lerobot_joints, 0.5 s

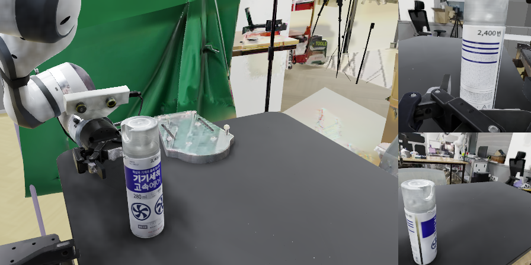R joints 59 71 19 -71 -51 50 -18, 298 344 100, 25 -97 0, -97 -25 1, 88. Camera 220 -231 442, 31 84 -43, 94 -35 0
{"j1.pos": 58.7, "j2.pos": 71.0, "j3.pos": 18.7, "j4.pos": -70.8, "j5.pos": -51.1, "j6.pos": 50.5, "j7.pos": -18.2, "grip.pos": 100}

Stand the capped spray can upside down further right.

{"j1.pos": 55.3, "j2.pos": 67.5, "j3.pos": 18.9, "j4.pos": -79.2, "j5.pos": -51.0, "j6.pos": 54.4, "j7.pos": -15.1, "grip.pos": 100}
